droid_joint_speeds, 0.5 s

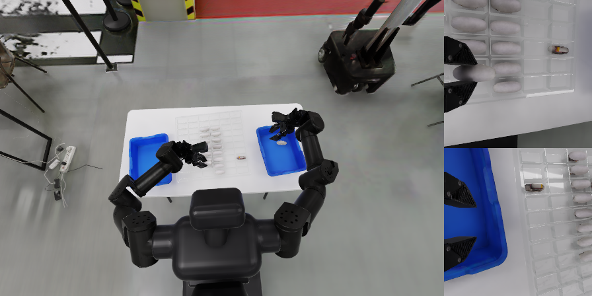R joints -55 -42 45 -49 6 -3 82, 540 -334 146, 3 42 -91, 100 -6 0, 40. L joints -38 36 -55 -104 -6 50 -69, 401 62 102, -7 -47 -88, -100 0 8, 22. Camera 6 -22 1328, 37 -2 -93, -5 -100 0

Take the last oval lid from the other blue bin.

[-0.02, 0.04, 0.19, 0.11, 0.32, 0.09, -0.22, 0.61, -0.28, -0.21, -0.42, 0.09, -0.30, 0.43, -0.14, 1.00]
